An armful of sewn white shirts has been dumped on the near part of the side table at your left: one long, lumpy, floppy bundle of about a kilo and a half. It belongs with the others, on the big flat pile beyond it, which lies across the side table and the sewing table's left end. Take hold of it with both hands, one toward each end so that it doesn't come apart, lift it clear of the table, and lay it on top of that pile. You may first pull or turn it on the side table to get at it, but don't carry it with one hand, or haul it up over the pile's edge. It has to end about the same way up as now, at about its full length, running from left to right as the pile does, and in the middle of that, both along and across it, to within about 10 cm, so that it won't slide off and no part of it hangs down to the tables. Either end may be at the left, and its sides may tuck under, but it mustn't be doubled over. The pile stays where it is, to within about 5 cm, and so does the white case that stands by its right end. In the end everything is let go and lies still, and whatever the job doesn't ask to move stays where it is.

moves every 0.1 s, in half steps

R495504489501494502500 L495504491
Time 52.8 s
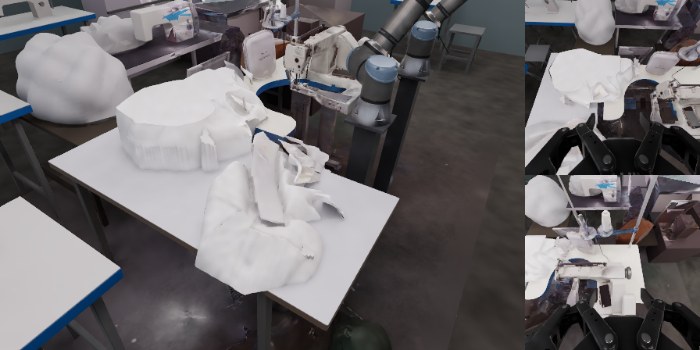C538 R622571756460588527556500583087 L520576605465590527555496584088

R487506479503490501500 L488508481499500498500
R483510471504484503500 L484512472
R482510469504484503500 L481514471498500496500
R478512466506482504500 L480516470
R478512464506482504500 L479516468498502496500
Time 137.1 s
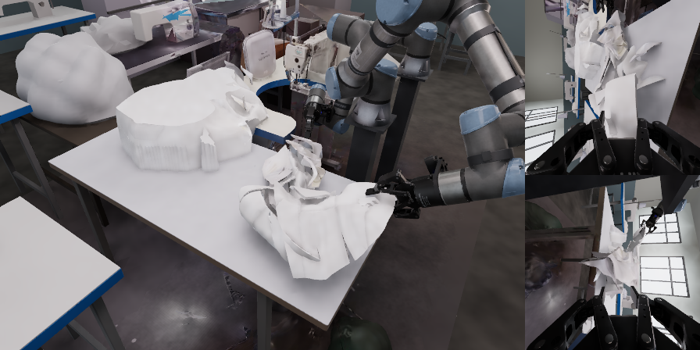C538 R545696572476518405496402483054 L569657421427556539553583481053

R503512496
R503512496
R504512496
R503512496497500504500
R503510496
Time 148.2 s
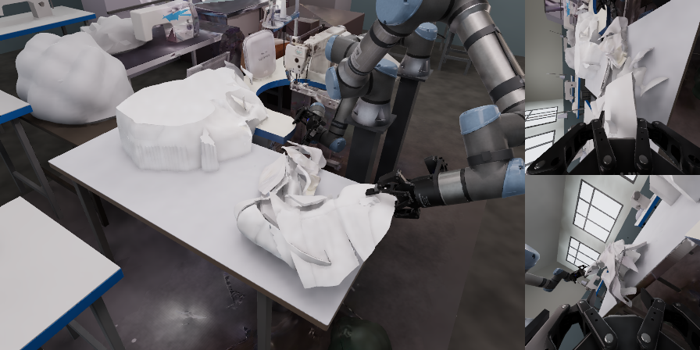C538 R550700565482497402449586507087 L569657421427556539553583481053

R501488502
R498488501
R498492501
hold
hold
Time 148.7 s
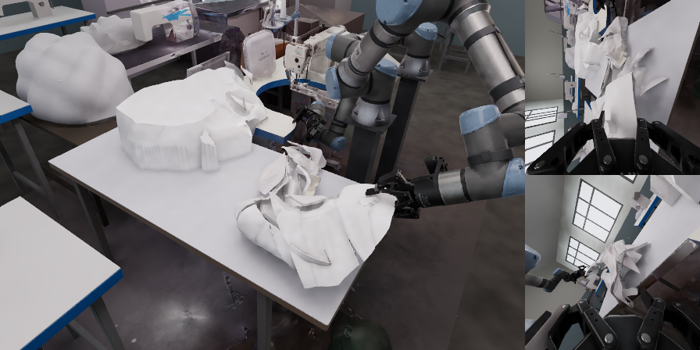C538 R550699565481498402449586508087 L569657421427556539553583481053

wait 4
R497502490503496505500
R495504478508492512500
R495504476508492512500
R493504468510492515500
R493504463512490514500
R490504458513488516500
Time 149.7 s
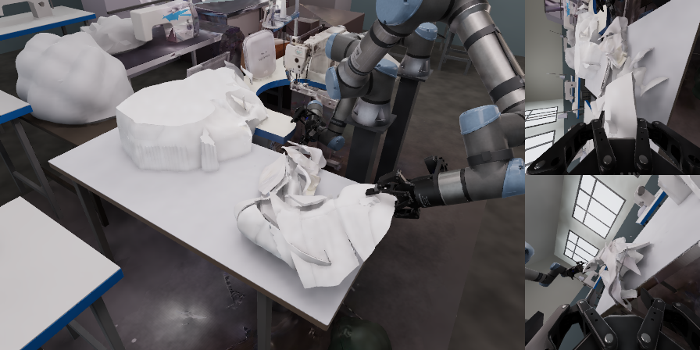C538 R549699562485501401444582509087 L569657421427556539553583481053

R493504459513490516500
R494504456509490513500
R494502456506492508500
R494502452503492505500
R495502460502494504500
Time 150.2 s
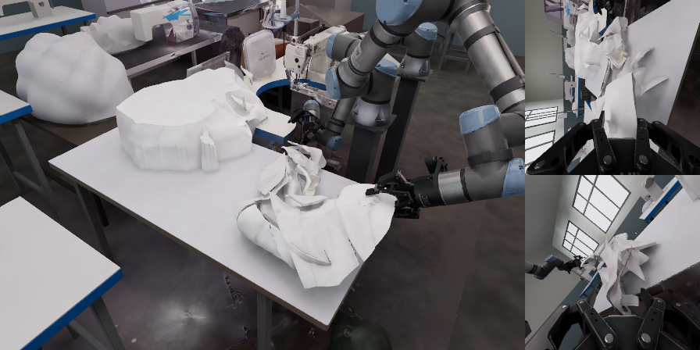C538 R548699555490505401438578510087 L569657421427556539553583481053

R497504459500494500500
R500506460
R500504460498496496500
R501506462
R499506462498496496500
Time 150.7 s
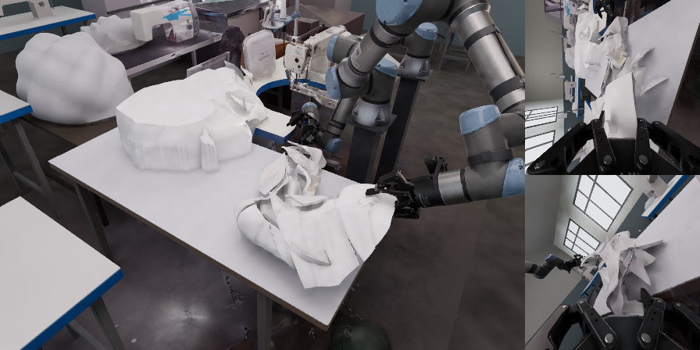C538 R547699549492505400438578508087 L569657421427556539553583481053

R498506465
R498504470498496496500
R499504471
R500504473
R501504475498498496500
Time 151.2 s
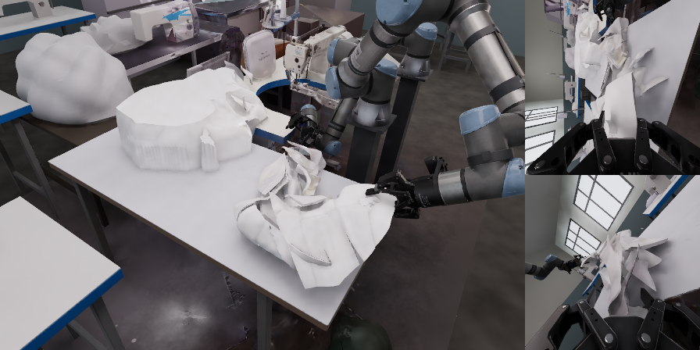C538 R547699545494504400439579507087 L569657421427556539553583481053

R501506479
R502504481
R502504481496498497500
R501504484
R501504484
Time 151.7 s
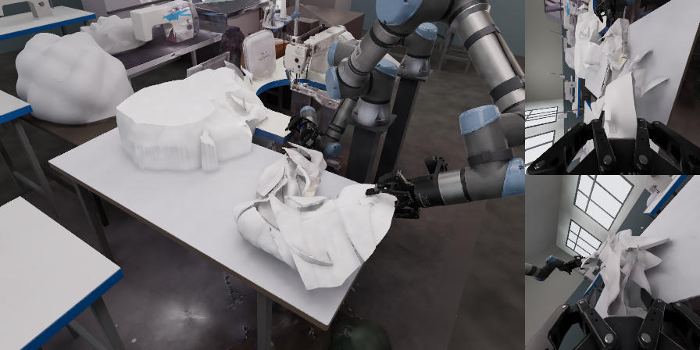C538 R546699543494503400440580505087 L569657421427556539553583481053

R502504486
R503504487
R503504487
R503504487
R502504490
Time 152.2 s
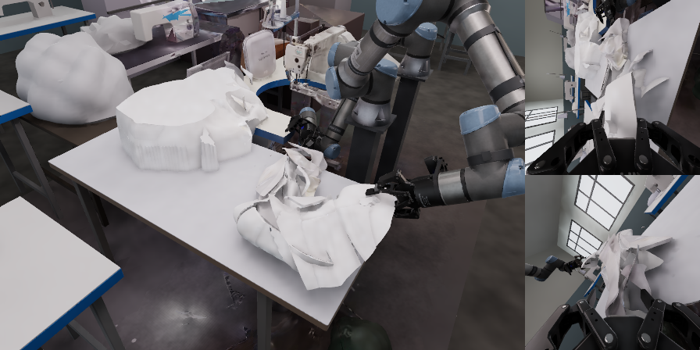C538 R546699541495502400440580505087 L569657421427556539553583481053

R502504490
R502504490499498498500
R502504490
R502504490
R502506490
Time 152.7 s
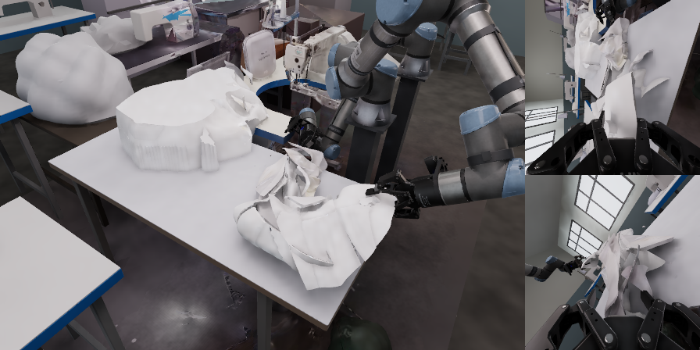C538 R546699540495502400440580504087 L569657421427556539553583481053

R502506490
R502506490
R503506492
R504504494
R502504495
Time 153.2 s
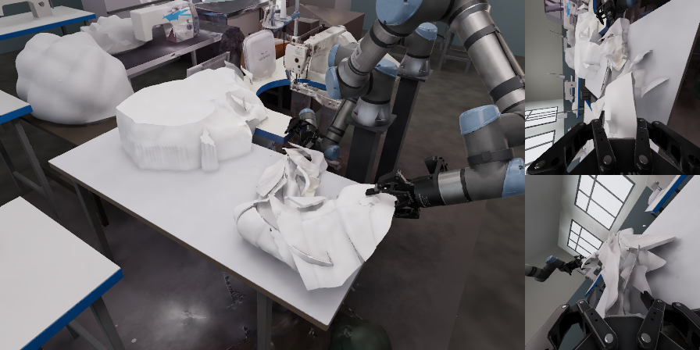C538 R546700539496502400441580504087 L569657421427556539553583481053

R503504496
R501504497
hold
hold
hold
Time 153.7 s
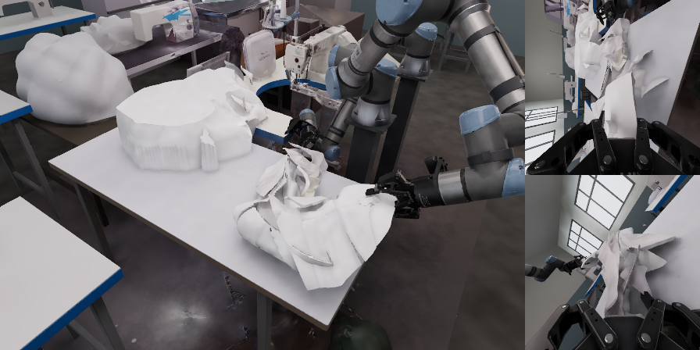C538 R546700538496502400441580504087 L569657421427556539553583481053

hold
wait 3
R500500500501500497500
R501502497504500494500
R501504497504500491500
R500504496506498490500
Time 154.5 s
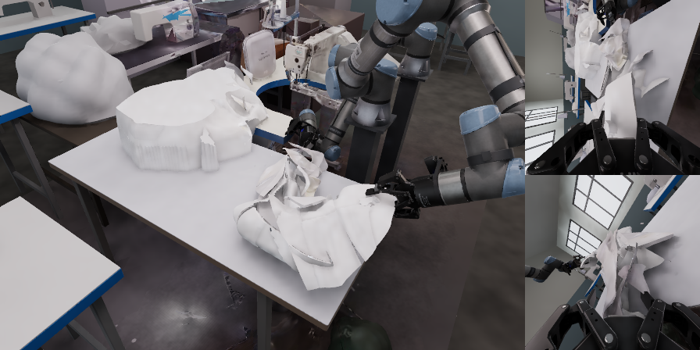C538 R547701538496503400443582505087 L569657421427556539553583481053

R500502496506498490500
R500502496506498490500
R500500496505498493500
R499500494504500494500
R499498494
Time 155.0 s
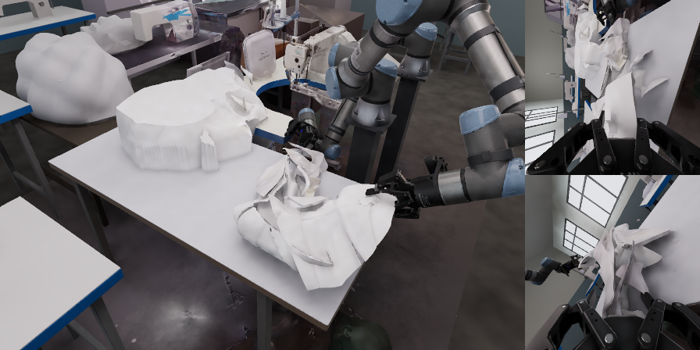C538 R547702538497506400446584507087 L569657421427556539553583481053

R498496492503500496500
R497496490504500496500
R497496490504500496500
R496496488504498496500
R500500500500500500500
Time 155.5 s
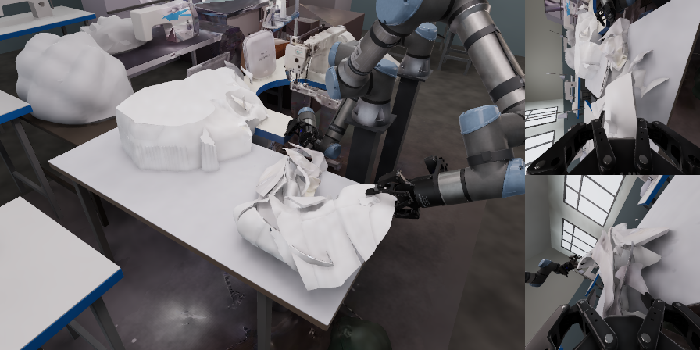C538 R546702537497508400448585508088 L569657421427556539553583481053

hold
R501500502
hold
hold
hold
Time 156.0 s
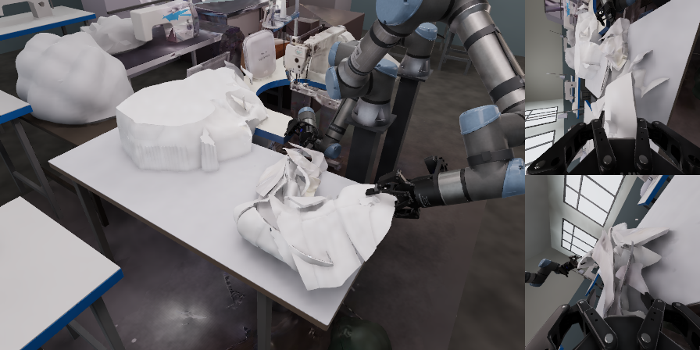C538 R546702537497508400448585508087 L569657421427556539553583481053

hold
hold
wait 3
R499498498502500499500
R499498498504500500500
R498496496505498502500
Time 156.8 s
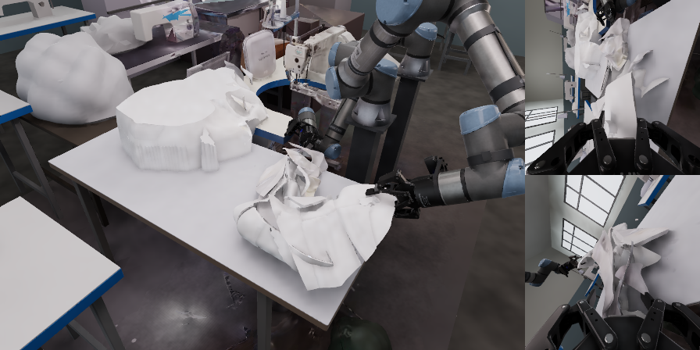C538 R546702537497508400448585508087 L569657421427556539553583481053

R497494495506498504500
R497492495506498504500
R497492495506498504500
R497492495506498504500
R496492496
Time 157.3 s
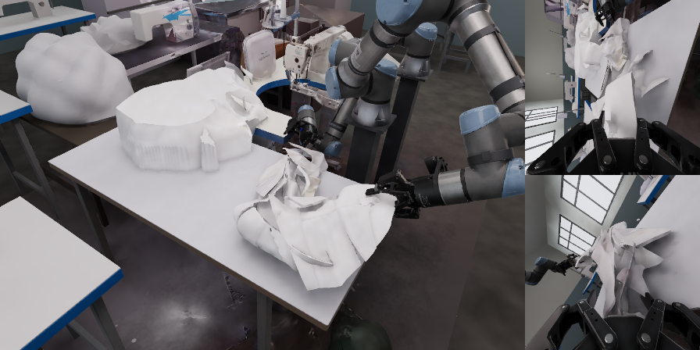C538 R546701536497511401446584511087 L569657421427556539553583481053

R495494494
R495494494504500503500
R495494494
R495494494504500503500
R495494494
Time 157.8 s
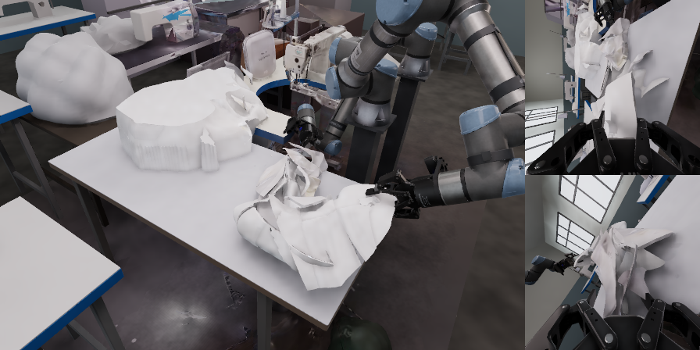C538 R545701536498513401446583513087 L569657421427556539553583481053

R495496494504498503500
R496496493
R496496493
R496494493503498501500
R500500500500500500500
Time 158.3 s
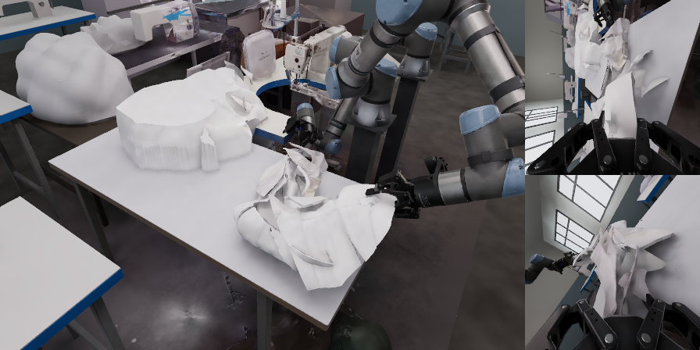C538 R545701535498515401445582513088 L569657421427556539553583481053

hold
R501500502
R502498504
R504500503
R502498504
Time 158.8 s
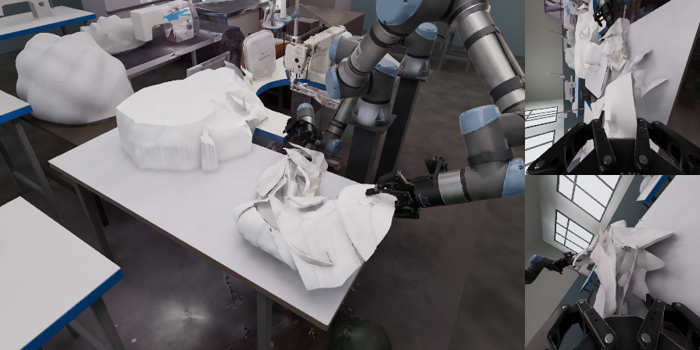C538 R545701535498515401445582514087 L569657421427556539553583481053

hold
R501496502
hold
hold
hold
hold
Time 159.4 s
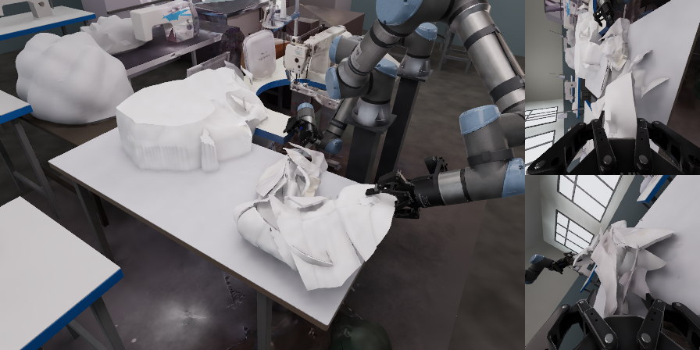C538 R545701535498515401445582513087 L569657421427556539553583481053

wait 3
R496496497503498501500
R496494496505498502500
R495494494506498504500
R495494494505498502500
R494496492
R494498492
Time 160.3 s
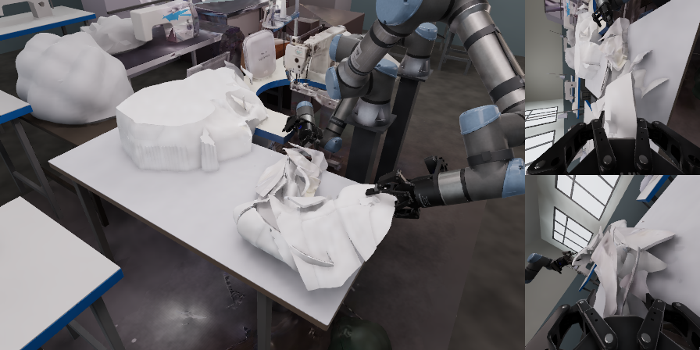C538 R544700535499517401444582515087 L569657421427556539553583481053

R494498492
R494498492501500502500
R496498493
R496500493
R496500493503500501500
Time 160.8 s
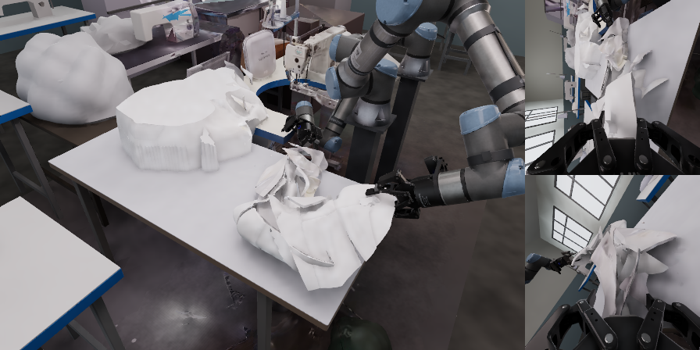C538 R544700534499518402444581515087 L569657421427556539553583481053

R495500491
R496500493
R497498495
R500498496
R500498496
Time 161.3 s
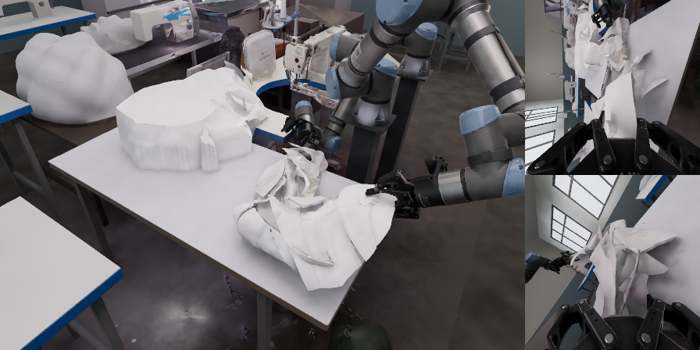C538 R543700533499519402444581516087 L569657421427556539553583481053

hold
hold
hold
R500500500500498500460
R500500500500500500460
R501500502500500500460
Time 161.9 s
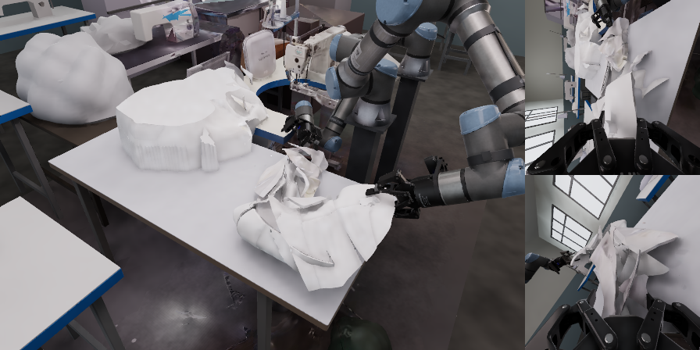C538 R543699533499519402443581516087 L569657421427556539553583481053

hold
R499502503500500500460
R499502503500500500460
R499504503500500500460
R499504503
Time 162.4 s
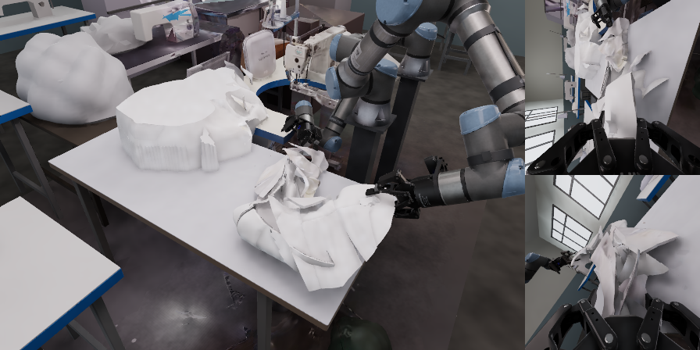C538 R543699533499518402443581516085 L569657421427556539553583481053

R499504503
R499504503
R499506503
R499506503
R499506503
R502506504
R502506504
R502508504
R502508504
R500506504
R499506503
R499506503
R499506503
R499506503
R501504502
hold
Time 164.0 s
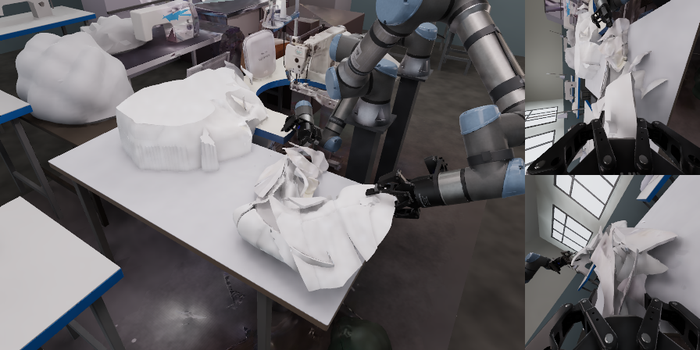C538 R543699533499518402443581516082 L569657421427556539553583481053

hold
hold
hold
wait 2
R500488500502500499490 L500496500
R499476503503500496490 L500494500
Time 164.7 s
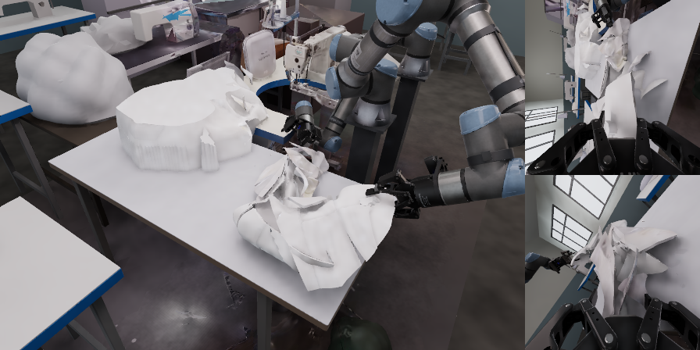C538 R543700533499519402443581516082 L569657421427556539553583481053

R499474503 L500492500
R497462504503500496490 L500490500
R496456506504500496490 L500488500
R497450508504502496460 L499484498
R497446508504502496460 L497484499
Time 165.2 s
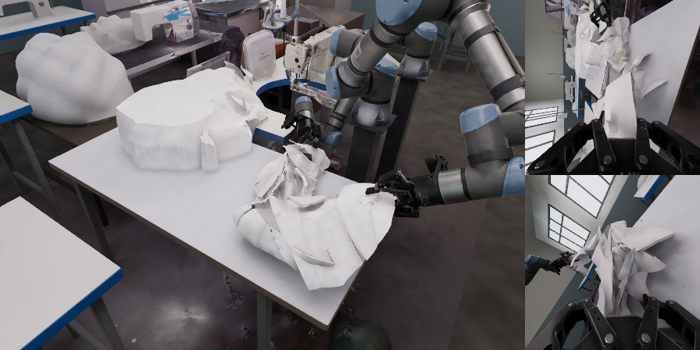C538 R543696534499521402446582518077 L569656422427556539553583481053

R498452505503502496460 L497486499
R497450508504500496460 L497484499
R496450509504500496460 L497484499
R495446512506500495460 L497482499
R495444512506502495460 L497480499499500498490
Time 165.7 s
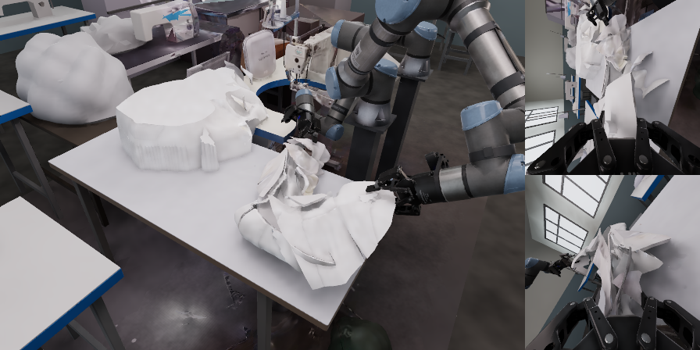C538 R543690536499525403449583521073 L568654422427556539553583481053

R496450509504502496490 L497482499
R495450512506502495490 L497482499500502496490
R491452513508502494490 L497482499
R490452516508502494490 L497482499501502493490
R490452516510504493490 L497482499501502493490
